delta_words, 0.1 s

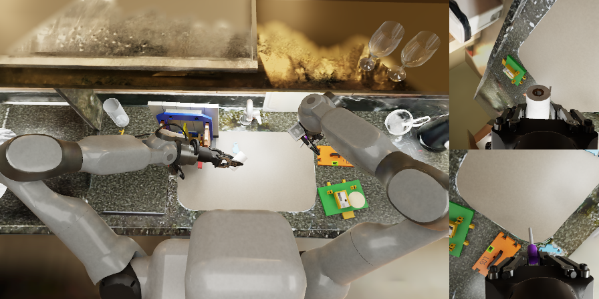R 313 1007 406, 21 96 16, -60 0 80, 17. L 60 1006 311, 83 56 1, -43 64 63, 39. Camera 1217, 1 94 33, 100 -1 0

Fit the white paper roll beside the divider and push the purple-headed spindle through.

R right 0 tipaway 0 close 13 L left 33 down 5 near 1 tipaway 9 cw 5 tipleft 5 close 16
